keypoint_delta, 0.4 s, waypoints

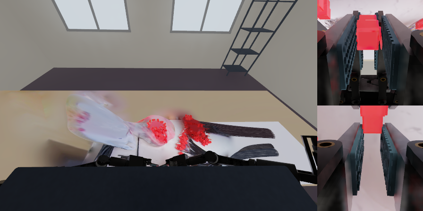R 37 824 186, -73 68 -1, -2 0 100, 13. L -4 809 186, 85 53 2, -2 0 100, 18. Base. Camera 893, 1 72 70, 100 -2 0

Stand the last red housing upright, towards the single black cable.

R500500500499499476499499523 L500501500500499496500499505 B500500500
